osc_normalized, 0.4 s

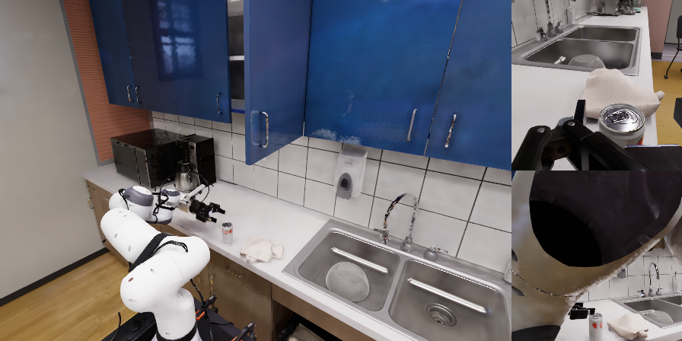R 511 300 143, 23 -96 -16, -97 -24 1, 83. Camera -327 -530 856, 75 55 -37, 59 -81 0

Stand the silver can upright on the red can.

[0.021, -0.084, -0.214, 0.000, 0.000, 0.000, -0.91]
